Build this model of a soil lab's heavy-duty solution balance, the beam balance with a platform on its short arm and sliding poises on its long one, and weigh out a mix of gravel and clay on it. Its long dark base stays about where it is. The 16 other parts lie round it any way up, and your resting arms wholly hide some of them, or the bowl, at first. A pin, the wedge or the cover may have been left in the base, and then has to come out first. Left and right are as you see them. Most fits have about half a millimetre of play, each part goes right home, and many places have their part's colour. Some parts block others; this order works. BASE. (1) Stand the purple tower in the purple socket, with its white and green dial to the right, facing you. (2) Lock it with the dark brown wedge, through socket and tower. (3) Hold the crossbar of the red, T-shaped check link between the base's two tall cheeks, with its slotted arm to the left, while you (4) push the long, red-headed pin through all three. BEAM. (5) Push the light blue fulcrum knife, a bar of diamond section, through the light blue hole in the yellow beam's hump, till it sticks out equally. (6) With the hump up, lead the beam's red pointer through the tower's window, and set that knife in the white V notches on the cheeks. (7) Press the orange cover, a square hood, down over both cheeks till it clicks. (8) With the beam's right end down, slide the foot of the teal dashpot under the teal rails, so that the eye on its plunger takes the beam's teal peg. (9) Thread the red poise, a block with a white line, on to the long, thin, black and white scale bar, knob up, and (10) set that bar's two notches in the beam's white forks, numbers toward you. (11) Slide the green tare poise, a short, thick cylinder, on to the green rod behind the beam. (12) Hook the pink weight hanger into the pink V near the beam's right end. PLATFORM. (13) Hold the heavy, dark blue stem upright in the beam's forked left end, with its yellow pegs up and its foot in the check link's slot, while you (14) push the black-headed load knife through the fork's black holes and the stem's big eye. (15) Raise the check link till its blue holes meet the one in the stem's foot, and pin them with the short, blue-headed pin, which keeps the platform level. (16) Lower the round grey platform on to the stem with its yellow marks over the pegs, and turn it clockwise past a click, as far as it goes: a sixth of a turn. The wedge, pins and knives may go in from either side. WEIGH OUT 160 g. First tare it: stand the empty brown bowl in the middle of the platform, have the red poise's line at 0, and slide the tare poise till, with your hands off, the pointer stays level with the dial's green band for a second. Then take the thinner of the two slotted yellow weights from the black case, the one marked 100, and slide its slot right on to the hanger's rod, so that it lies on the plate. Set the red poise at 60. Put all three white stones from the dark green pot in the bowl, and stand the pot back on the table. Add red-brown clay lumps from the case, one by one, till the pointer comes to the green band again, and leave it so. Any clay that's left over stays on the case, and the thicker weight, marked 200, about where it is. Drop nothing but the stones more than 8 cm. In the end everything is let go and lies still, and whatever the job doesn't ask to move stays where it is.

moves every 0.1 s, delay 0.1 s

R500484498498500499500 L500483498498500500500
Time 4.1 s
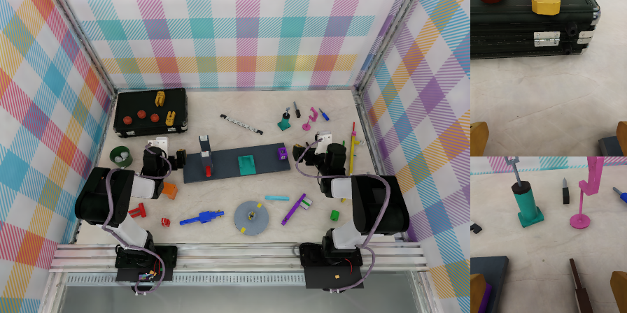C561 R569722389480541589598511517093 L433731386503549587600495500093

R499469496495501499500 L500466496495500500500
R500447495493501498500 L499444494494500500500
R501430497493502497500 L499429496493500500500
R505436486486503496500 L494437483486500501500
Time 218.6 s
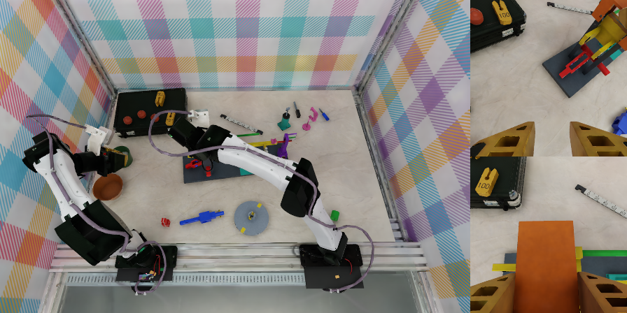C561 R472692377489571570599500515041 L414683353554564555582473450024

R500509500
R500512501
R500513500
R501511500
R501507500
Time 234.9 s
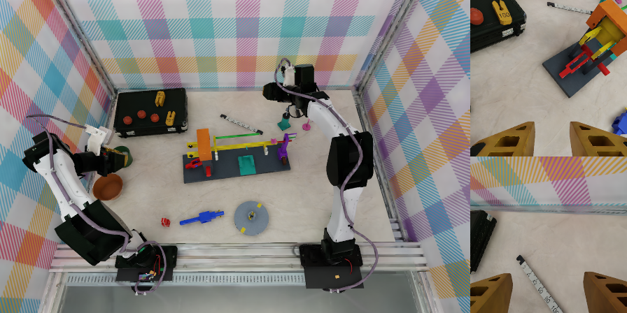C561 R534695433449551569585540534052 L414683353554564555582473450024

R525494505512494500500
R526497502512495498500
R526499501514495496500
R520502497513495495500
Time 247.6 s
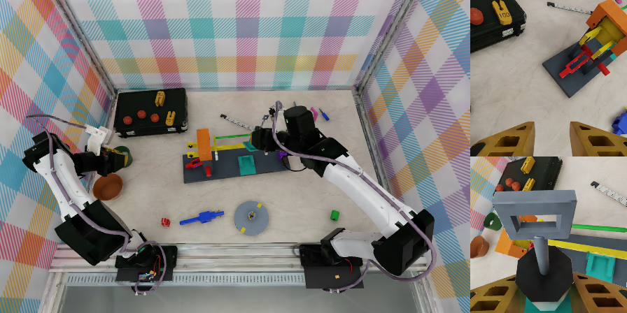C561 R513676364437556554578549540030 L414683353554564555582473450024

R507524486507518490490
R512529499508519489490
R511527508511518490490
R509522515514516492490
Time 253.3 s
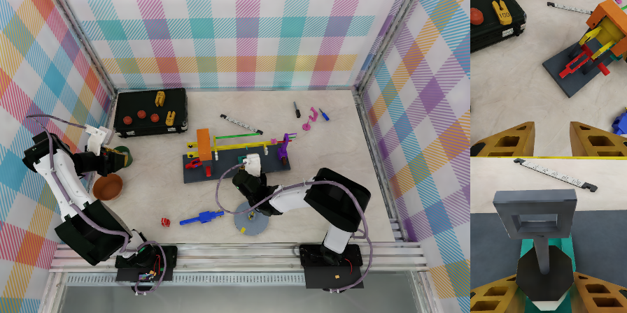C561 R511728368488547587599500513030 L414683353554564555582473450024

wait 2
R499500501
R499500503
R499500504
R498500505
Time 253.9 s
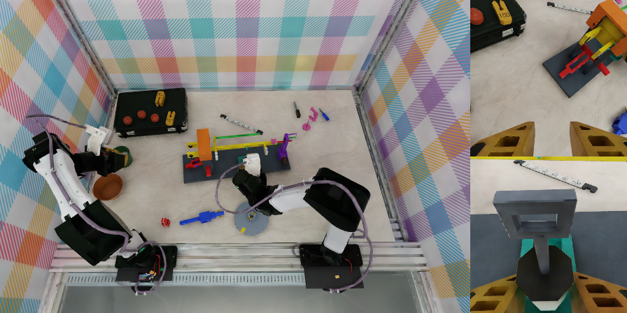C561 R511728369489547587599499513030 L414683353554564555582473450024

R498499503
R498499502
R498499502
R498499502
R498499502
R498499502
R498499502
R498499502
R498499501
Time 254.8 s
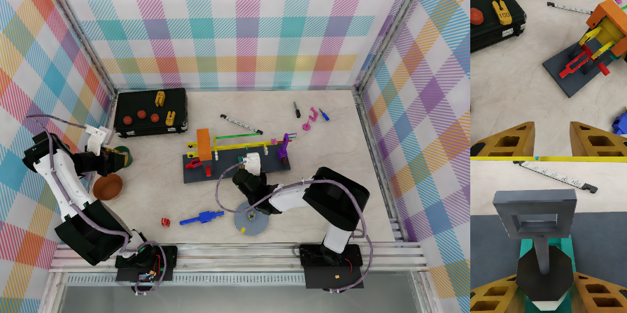C561 R511729369489547587599500513030 L414683353554564555582473450024

R498499501
R499499501
R499499501
R498499501
R498499504
R498499506
R497498509
R497498512
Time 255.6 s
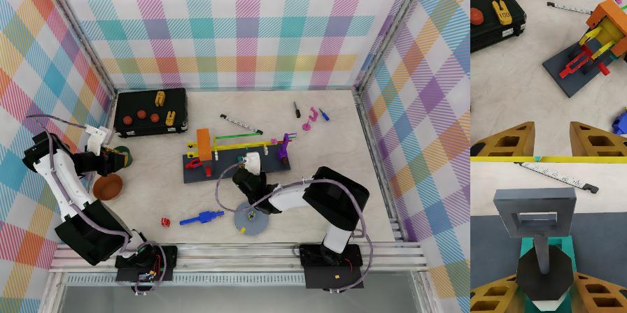C561 R510729371488548587599500513030 L414683353554564555582473450024

R498498510
R498498508
R498498507
R498498507
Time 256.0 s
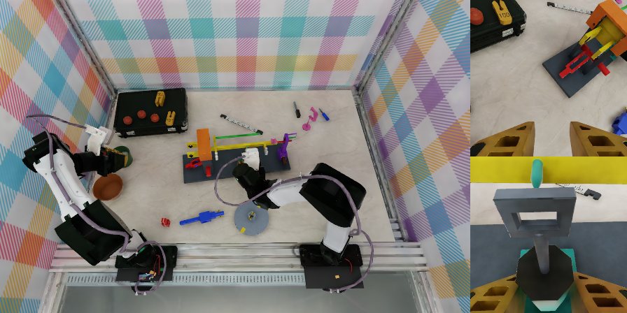C561 R510729375488548587599500513030 L414683353554564555582473450024

R499498505
R499498504
R498498504
R498498504
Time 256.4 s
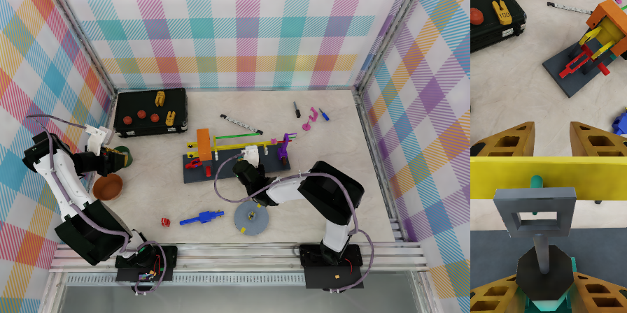C561 R510729377488548587599500514030 L414683353554564555582473450024

R498498505
R498498506
R499498504
R499498502
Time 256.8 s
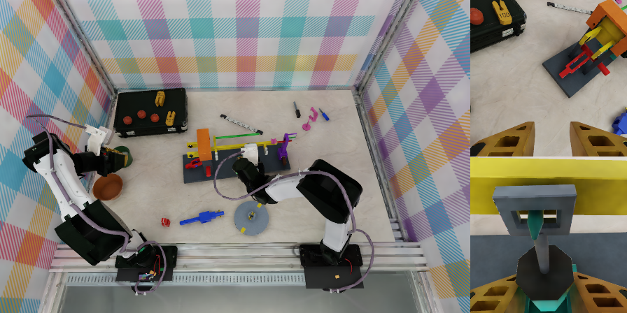C561 R509729378488548587599499514030 L414683353554564555582473450024

R499498502
R499498502
R499498502
R499498502
R499498502
R499498502
R499498502
R499498502
R499498502
R499498502
R499498502
R499498502
R499498502
R499499501
R499499501500500501517
R499499501500500501517
R500499501500500501515
R501505495
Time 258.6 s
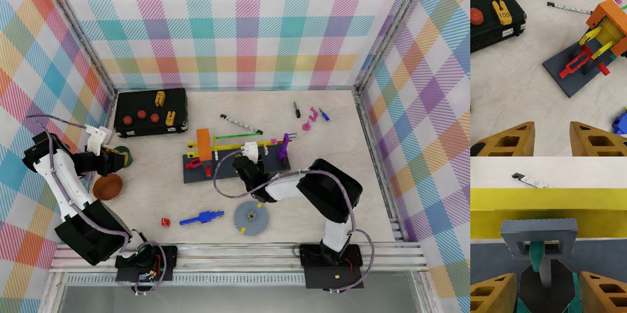C561 R509727380488546588599501513045 L414683353554564555582473450024

R502509492497498498500
R502510492497498498500
R504507486497499497500
R505504479497499497500
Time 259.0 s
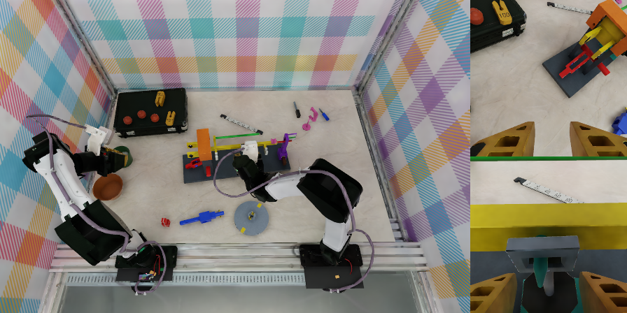C561 R509726381487546588599502513045 L414683353554564555582473450024

R506499476498500498500
R506493476
R508488481
R511488485500503499500
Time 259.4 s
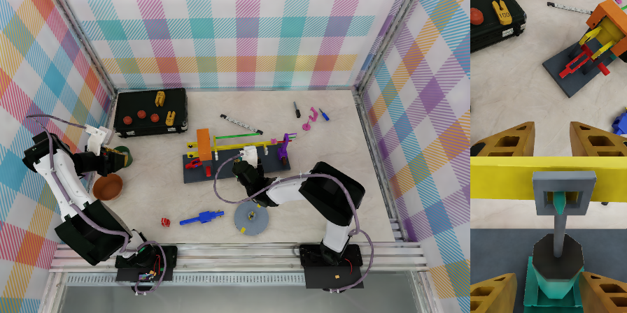C561 R508727375485548587599500517045 L414683353554564555582473450024

R511491486500504499500
R511493486499504498500
R512494486499504498500
R513494486500504498500
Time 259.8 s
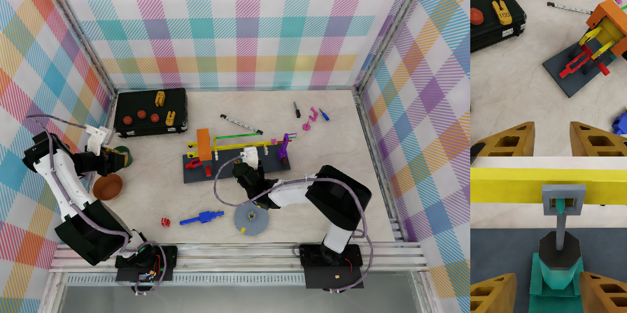C561 R508725372485548587599501517045 L414683353554564555582473450024

R513495488500504498500
R512496491500504498500
R511497494500504498500
R511497495500503498500
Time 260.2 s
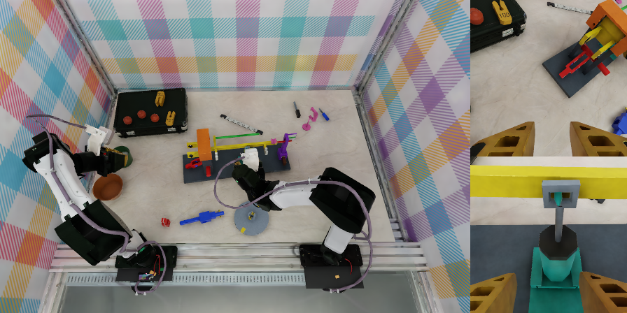C561 R508724370485548587599501517045 L414683353554564555582473450024

R510497495500503498500
R510497495500503499500
R508497496501503499500
R506499497
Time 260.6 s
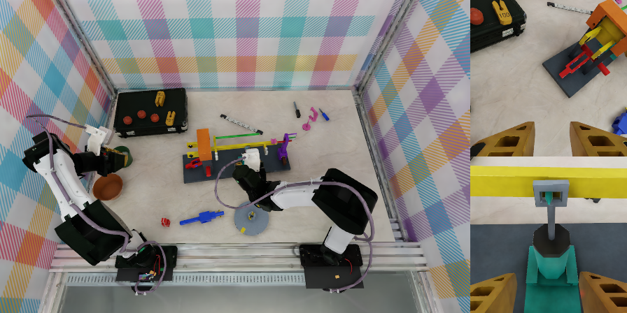C561 R510723370486548587599501515045 L414683353554564555582473450024

R503501498
hold
hold
hold
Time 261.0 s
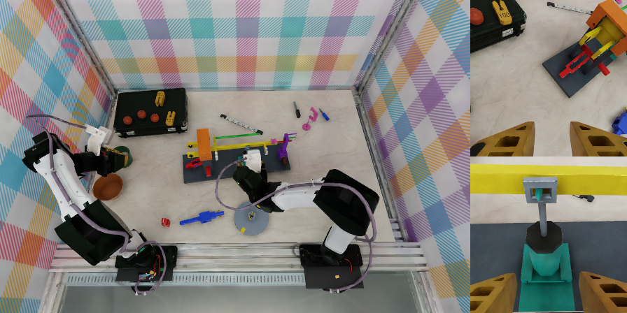C561 R511723369489548587599499513045 L414683353554564555582473450024

hold
R502487500503498495492 L505507494496499503511
R504474500506495490492 L509512489491498506511
R507461500509494485495 L513519483486496509506
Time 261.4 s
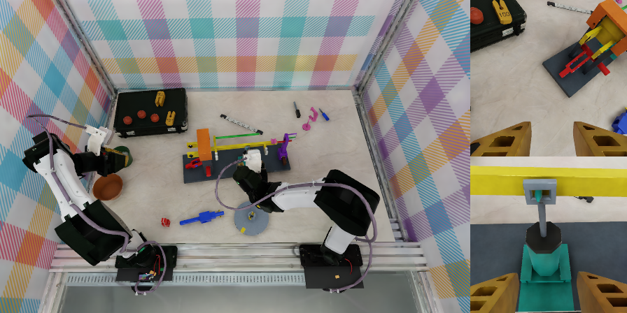C561 R512721369489546588599497514038 L414685352553566553583472451035

R509455500511492481500 L513521481484495512500
R507467500509493482500 L507519485487495510500
R507468500509493480500 L504521484485493511500
R507467500509493478500 L505525483483493512500
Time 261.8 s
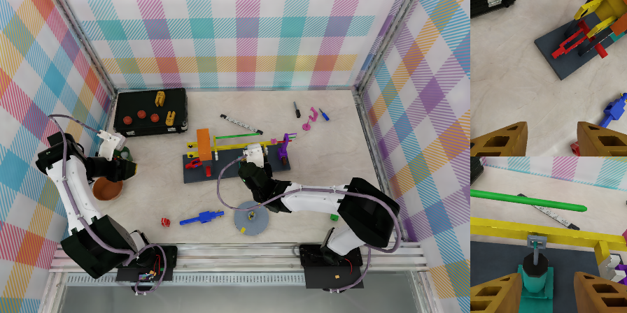C561 R514708369488538592597485519038 L420688347548575545585472455035

R505471500508494481500 L505521485486494511500
R505464501509493482500 L504521484486493513500
R505460502510493480500 L503522483484492514500
R503464503509493483500 L502520485486493512500
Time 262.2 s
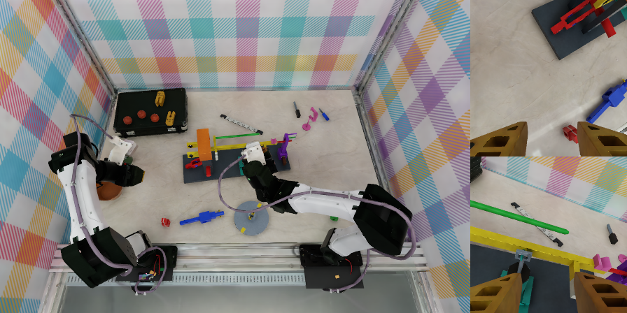C561 R517700368489533594592468522038 L424694342540585534588473462035

R503458504510493483500 L502521484485491513500
R503454505511492481500 L502523481484490514500
R501459506509493484500 L503520484487492513500
R499458515506491483500 L501521483486491514500
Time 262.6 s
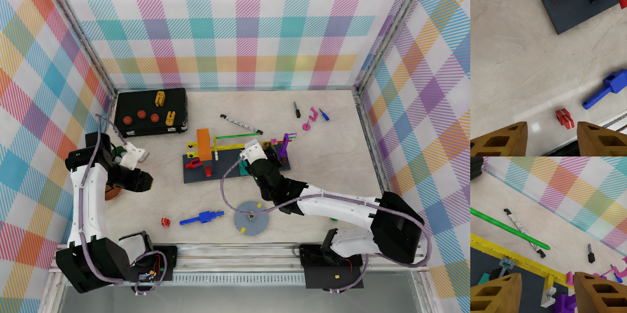C561 R519688367486526596582449525038 L429701336530593519592476469035

R499461525503490481500 L502522480484490516500
R497470537496487479500 L506526476481490517500
R492481542491484479500 L506527475480489518500
R487494530491485484500 L499521481484489515500
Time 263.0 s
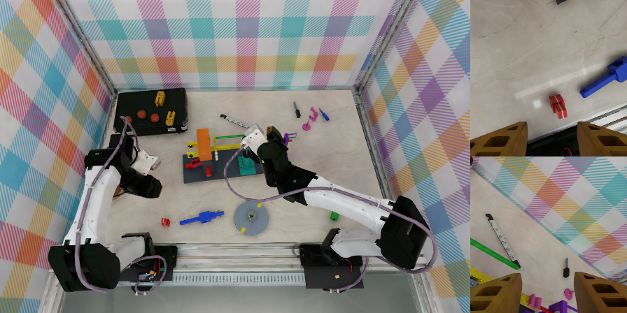C561 R522678375488526596573437526038 L433706331521598507595482474035

R484509530486484483500 L499521480483489515500
R484514533483483482500 L500521477482490516500
R484506530487486487500 L500518478485493514500
R488504533487487488500 L499519477485492514500
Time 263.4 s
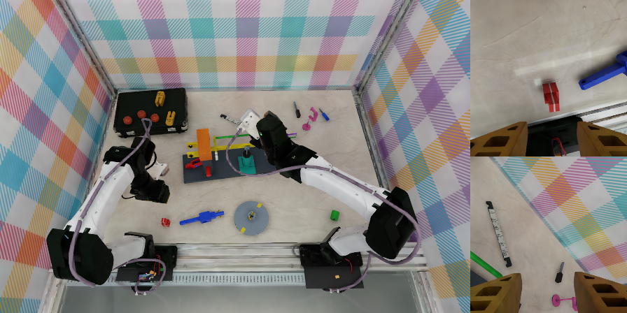C561 R521678386485540591560431540038 L437712326511599492597487482035

R488507533485485486500 L499519477485492515500
R486505529487486489500 L498516480486494513500
R490508533486487488500 L495519482490495511500
R491510533483486486500 L492522485494496509500
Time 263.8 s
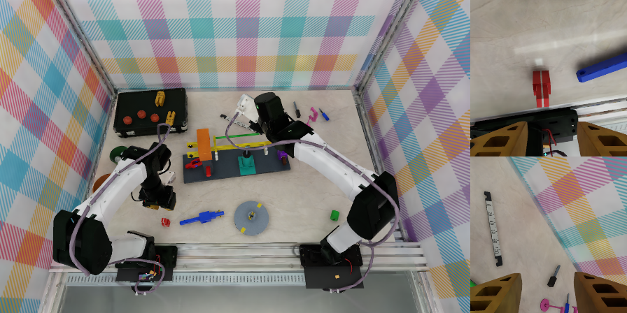C561 R520677396485551584548429552038 L440718322505598479599492488035

R490508529486487489500 L492520488496498508500
R493513530484488489500 L493513496499499507500
R495520530481487487500 L494506502501500506500
R493517528484488490500 L494505501501500505500
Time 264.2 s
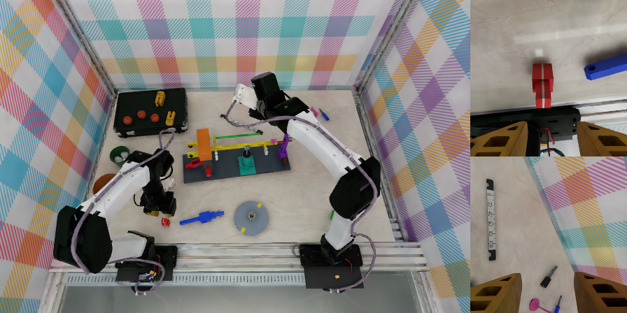C561 R519676406486563576536431563038 L440722318503597474599495491035

R495533522482490495500 L493504500500501505500
R497547514477491499500 L493504499500501506500
R494543514480493503500 L494503499500501505500
R494549512480495508500 L496502499500501504500
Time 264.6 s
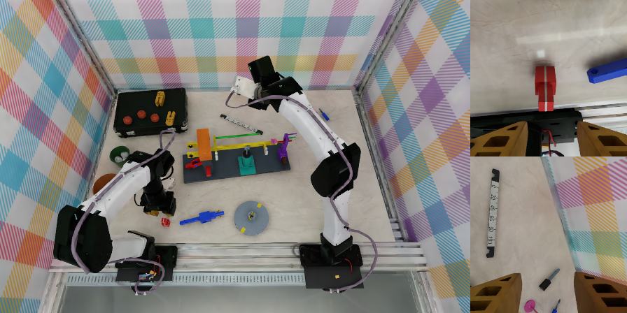C561 R518681415486574566529439574038 L439722318501597475600497491035

R494554506480497511500 L497501500
R491547505483498513500
R489548508483500516500
R489552508482501517500
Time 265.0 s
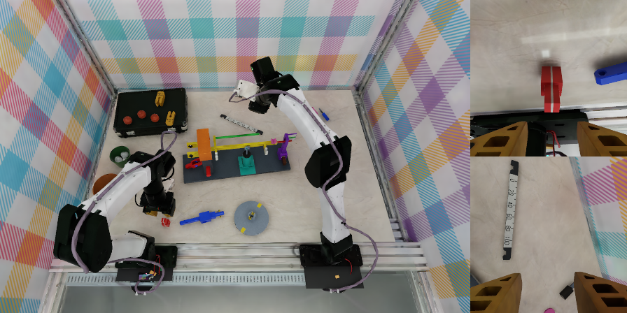C561 R519694416482582554532453582038 L438723318498597475600500491035

R489551508483501516500
R490554510482502517500
R489555510482502518500
R489549510484501518500
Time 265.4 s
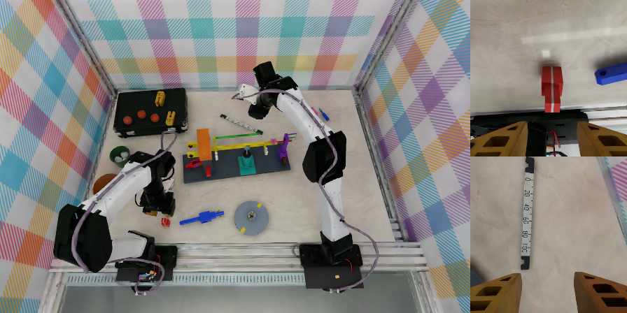C561 R518708417474588540540472587038 L438723318498597475600500491035

R488545511486501518500
R487538511488501517500
R486533512490501517500
R487529512492501516500
